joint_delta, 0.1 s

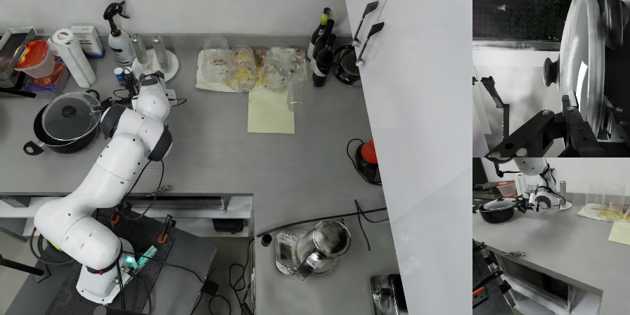R joints -10 70 28 -80 49 92 130, 497 364 118, -54 84 0, 0 0 -100, 22. Camera -71 -490 1360, 42 16 -89, 36 -93 0

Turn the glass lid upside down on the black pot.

R500501501501500500500478
